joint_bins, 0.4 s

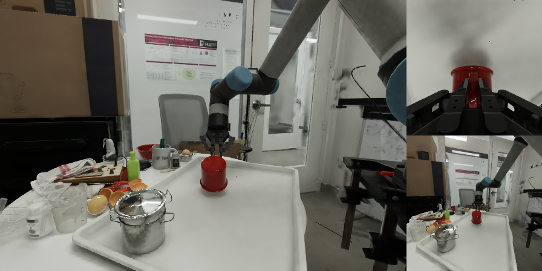R joints -219 -54 105 -116 -73 32, 512 -151 107, -12 48 -87, -97 -26 -1, 12. Camera 296 481 309, 38 -91 -18, -92 -39 0

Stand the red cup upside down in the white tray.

119 156 99 175 144 106 1
